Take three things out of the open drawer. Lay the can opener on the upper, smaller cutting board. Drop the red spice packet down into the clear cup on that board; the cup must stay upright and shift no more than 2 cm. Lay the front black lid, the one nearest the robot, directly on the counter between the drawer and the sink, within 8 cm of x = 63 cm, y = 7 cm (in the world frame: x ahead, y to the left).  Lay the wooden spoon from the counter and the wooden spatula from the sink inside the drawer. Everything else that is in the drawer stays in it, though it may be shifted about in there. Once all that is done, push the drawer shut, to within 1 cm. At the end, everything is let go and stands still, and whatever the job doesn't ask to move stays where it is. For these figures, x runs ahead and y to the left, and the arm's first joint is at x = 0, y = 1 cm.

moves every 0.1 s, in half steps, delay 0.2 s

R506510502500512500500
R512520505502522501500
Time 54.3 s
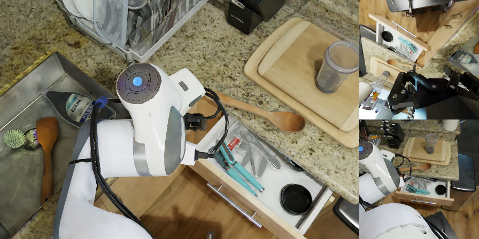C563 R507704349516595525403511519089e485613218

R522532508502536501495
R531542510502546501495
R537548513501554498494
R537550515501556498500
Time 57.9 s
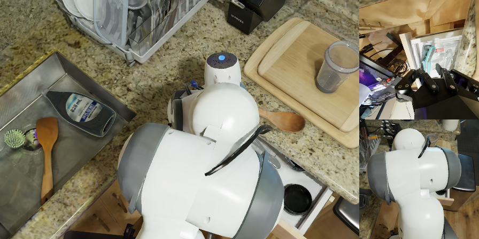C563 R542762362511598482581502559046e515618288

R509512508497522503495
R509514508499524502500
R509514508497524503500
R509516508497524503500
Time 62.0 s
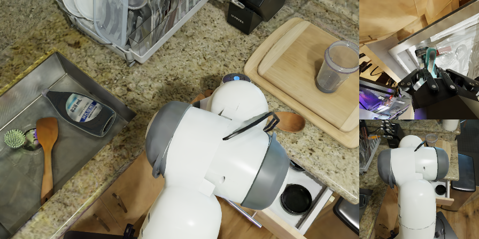C563 R547784360506598479592503539026e520630302

R506468502509498474490
R504448498503498481490e439466485
R507414501498500490490e443452465
R515378504496500492490
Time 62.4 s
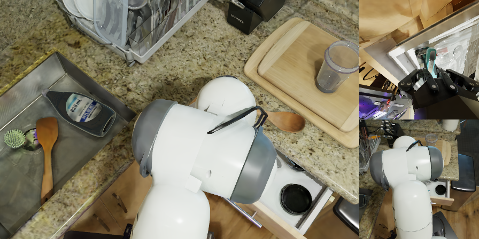C563 R547783361515597483591492540026e515628302

R510350503495500496490
R507332501494498498490
R504326501
R502328501
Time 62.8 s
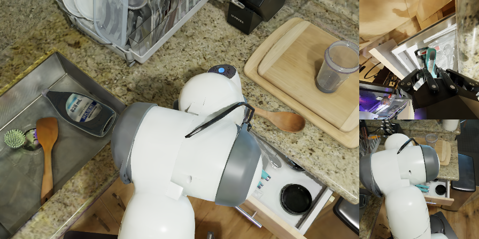C563 R549769364519597484591489539026e509622297

R499344502
R496360499
R495392496
R495418493
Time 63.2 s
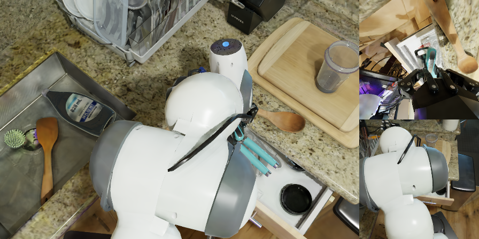C563 R550748367519597484591488539026e505615287

R496446492
R496466492494498500490
R496474492494498500490
R496478492494498500490
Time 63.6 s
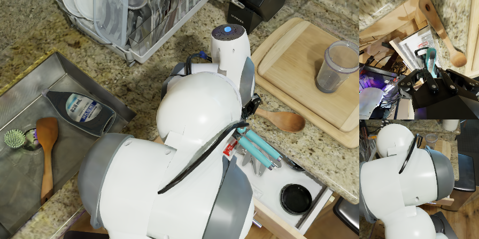C563 R550740367519597484591488539026e503613283

R496478492494498500490
R498478490
R498478493
R501480496
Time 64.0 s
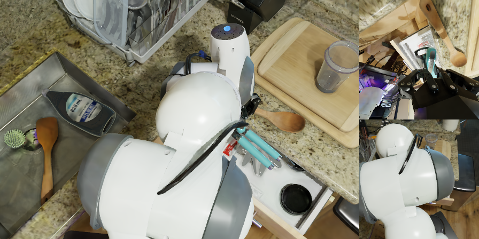C563 R549740367519597483591489540026e503612282

R503488497
R504496495
R505502497
R504504498
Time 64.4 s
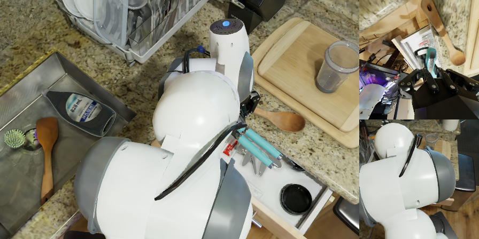C563 R549737366520596482591489540026e502612281

R501506498
R500506500
R497506500
R497506500
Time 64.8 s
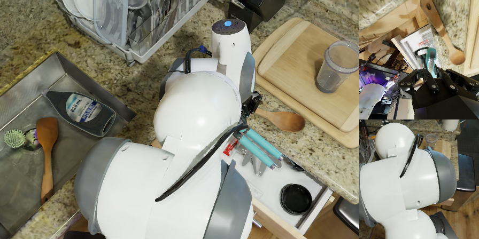C563 R549737366519596482591489540026e503612281

R500504500
R500504500
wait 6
R504498511502492501490
R504498519502482501490
R510494532500466500490
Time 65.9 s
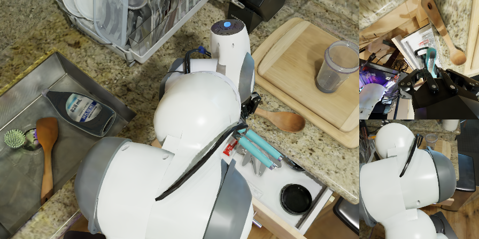C563 R549738366519596481591490541026e503612281

R512492542500454500490
R516490550501448498490
R519490552500444497490
R520490554500444497490
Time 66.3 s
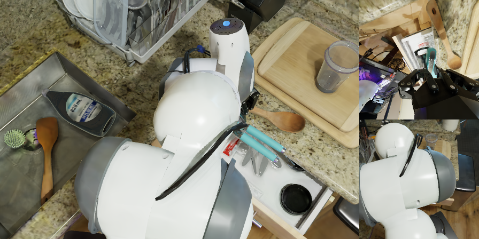C563 R549737369521597486582491556026e503612282

R521490552500442497490
R521490552500442497490
R521490552501442496490
R520490554501442496490
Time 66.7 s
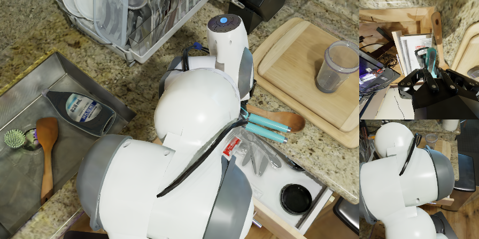C563 R551735376523597492564491577026e503613283

R520490554501442496490
R520490554498442496490
R520490554498442496490
R522490555500442497490
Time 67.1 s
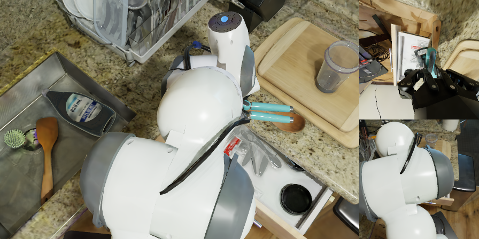C563 R552734382524597500540490591026e504613284

R522492555500442497490
R522492555500442497490
R519494555501442498490
R519494555501444498490
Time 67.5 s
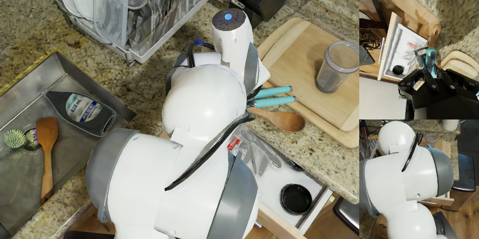C563 R555733388525597506513490599026e506614285

R519494555502444501490
R522494555502444501490
R522494555502444501490
R528496560503456500490
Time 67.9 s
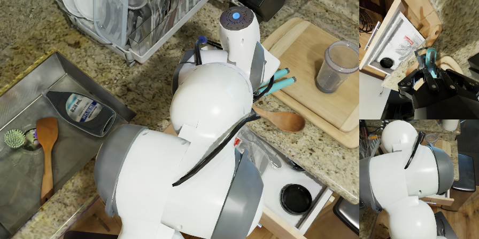C563 R558732394522597513485491598026e508616287

R531496565503466500490
R542498575503476500490
R549500581502482501490
R558502580500484500490
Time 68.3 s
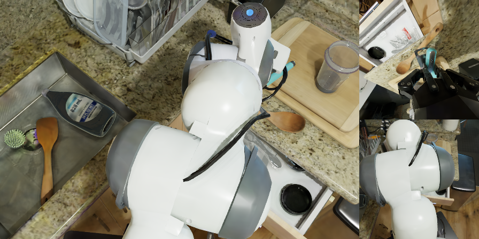C563 R562731401520597517467490594026e511618290

R565506578499486502490
R567508575499486502490
R569508574497486503490
R568508571497486503490
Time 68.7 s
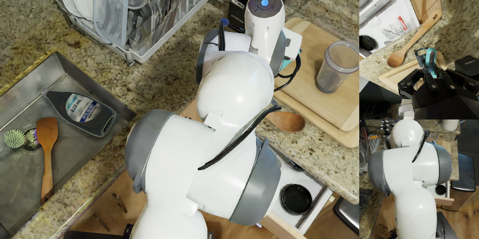C563 R571731410519596519461489591026e517624296

R567508572497486503490
R564514573499488502490
R563520574499488502490
R554532569499490502490
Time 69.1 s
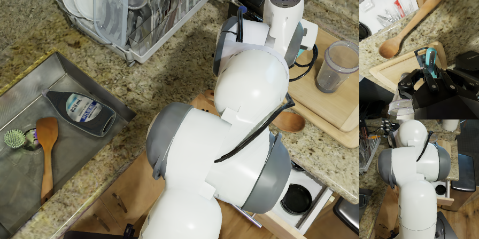C563 R582732418518596520456490589026e523631302

R545540561500492503490
R536540554500494503490
R525538545
R516532537
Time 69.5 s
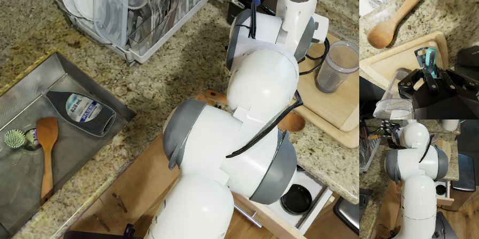C563 R590737425517596521453490588026e528641308

R508526531
R505520525
R503518521
R501512517
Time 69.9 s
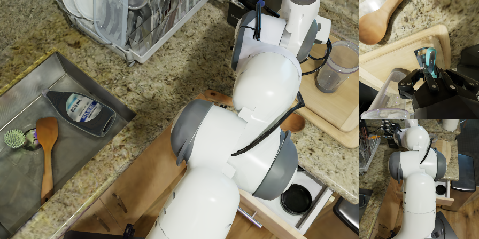C563 R592741428517596521453489587026e530646311

R498512514
R497514513
R495516512
R495512512
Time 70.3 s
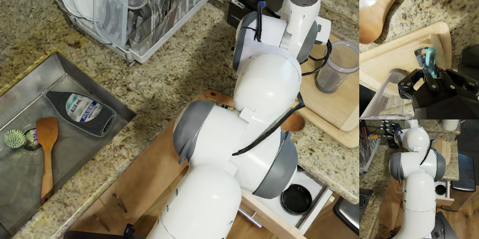C563 R593743429517596521453489587026e531648312

R494508510
R495508509
R494508508
R494508508497498500517
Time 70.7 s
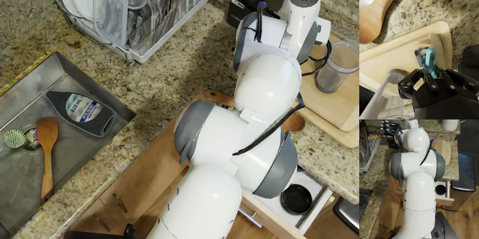C563 R593744429517596521453489587026e531649312

R494508508499498502517
R494508508499500502517
R493508505499500502510
R496506502
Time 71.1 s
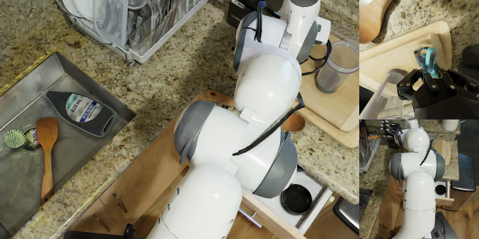C563 R593744430516596521452489587043e531650313

R497504500
hold
hold
hold
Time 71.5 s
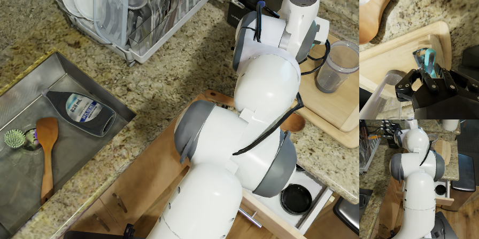C563 R592745430516596521452489587043e531651313

hold
R500486494497498500500
R496474492497496500500
R487450481493492502500
R477432468492490504500
R462436449492488504500
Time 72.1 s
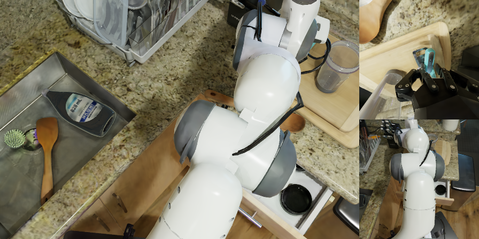C563 R592743430515597520451490587043e531649313

R452448433492486504500
R443474415490486505500
R439494402489486507500
R437504395489488507500
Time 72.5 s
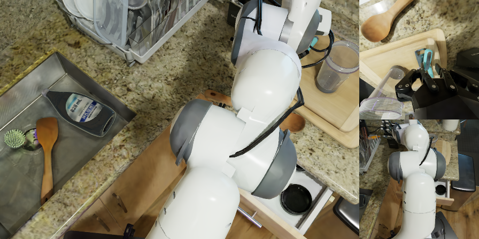C563 R588736426513598517446492584043e529644310

R437506395492488506500
R436504396493486505500
R436502399495486503500
R436500402496486502500
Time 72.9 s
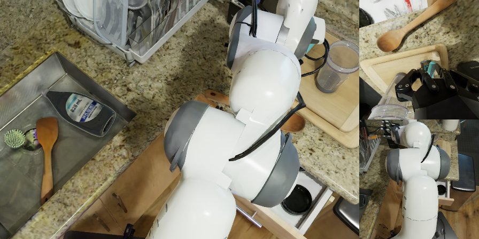C563 R580737414508599511441496581043e527635304

R436500402497486503500
R438500403497486503500
R439502402496486502500
R441502403496488502500
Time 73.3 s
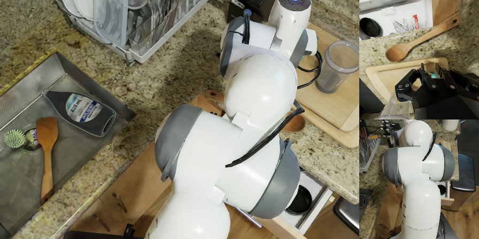C563 R572739403505600508436497576043e524628298

R441502403496488502500
R441502406499486502500
R442502404497486500500
R444506405497486500500
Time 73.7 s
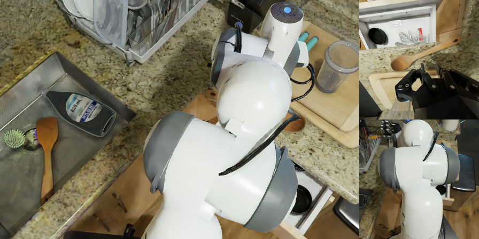C563 R565740393502600503431499572043e520622292

R445512407497488500500
R447524411497488500500
R450534416497488500500
R457548424501492498500
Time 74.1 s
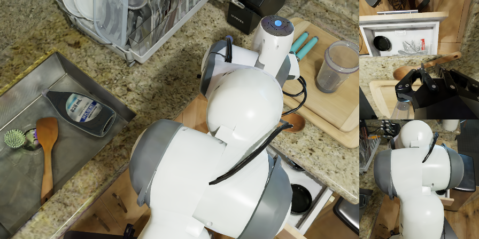C563 R557743382499600499426500567043e517618288

R463556435504496498500
R471566444
R478570452
R484576463
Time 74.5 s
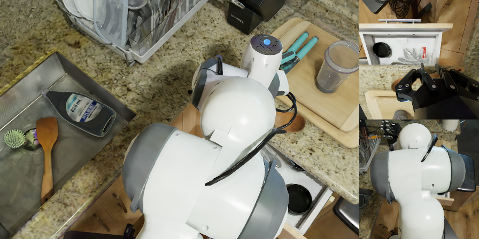C563 R551752374498600498424500565043e516617287

R490582471
R498562480502498494500
R501558483502500494500e511516525
R502552488502502494500
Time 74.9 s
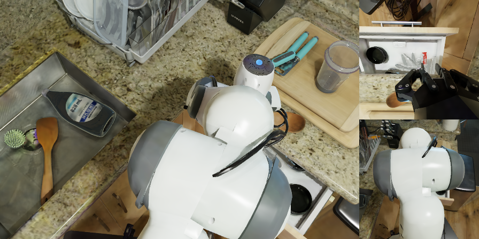C563 R549762370497600498423499564043e517619289

R501548490504502493500
R496540492502500494500
R495534490502500494500
R498528490502500494500
